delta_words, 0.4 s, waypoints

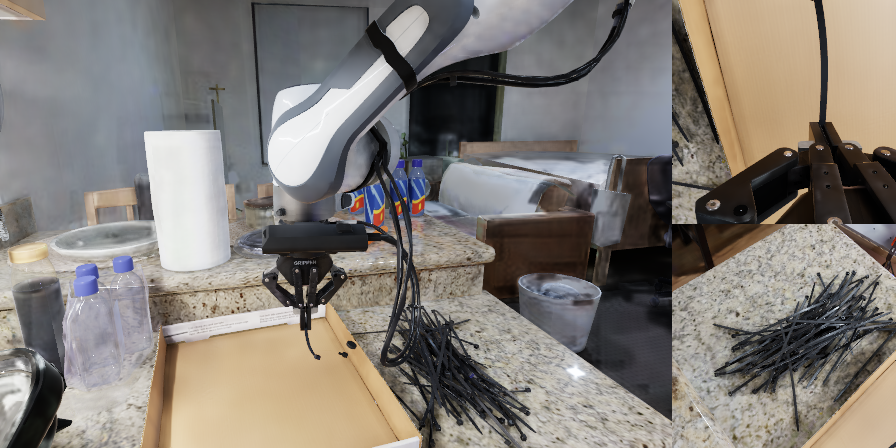R -53 302 567, -3 100 2, -99 -3 -15, 4. Camera 417, 0 25 97, 100 2 0

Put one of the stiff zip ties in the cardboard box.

R left 85 down 46 near 21 ccw 3 tipright 1 close 4
